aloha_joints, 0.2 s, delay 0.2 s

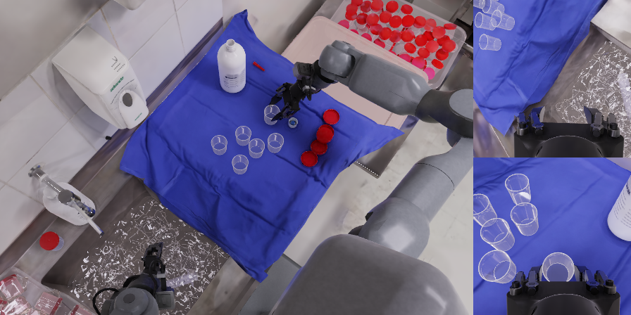R joints 38 -8 -89 86 42 -18 -54, 409 -511 331, 35 35 -87, 71 -71 0, 51. L joints -59 -50 110 -127 -18 18 19, 384 38 402, 27 -44 -85, -56 65 -51, 66. Camera 148 26 1498, 21 -28 -94, -80 -60 0
[-1.035, -0.877, 1.925, -2.211, -0.312, 0.319, 0.338, 0.73, 0.670, -0.140, -1.548, 1.501, 0.734, -0.321, -0.944, 0.57]

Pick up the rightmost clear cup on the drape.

[-1.035, -0.877, 1.925, -2.211, -0.312, 0.319, 0.338, 0.74, 0.670, -0.140, -1.548, 1.501, 0.734, -0.321, -0.944, 0.49]
